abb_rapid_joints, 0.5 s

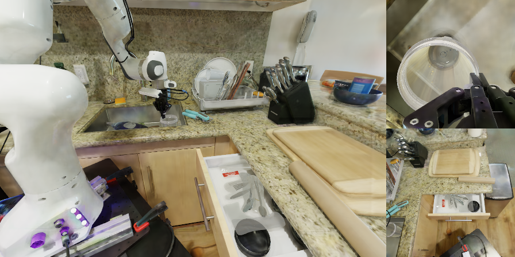R joints 44 28 -14 -116 11 143 12, 519 302 1, 0 0 -100, -17 99 0, 5. Camera 35 -435 368, 63 63 -46, 71 -71 0
MoveAbsJ [44.0,27.7,-13.9,-116.1,11.0,142.8,11.8], vmax, fine, tool0;
g_MoveTo 4.8;

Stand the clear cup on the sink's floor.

MoveAbsJ [43.3,28.4,-13.2,-115.3,11.4,142.4,11.1], vmax, fine, tool0;
g_MoveTo 0.0;
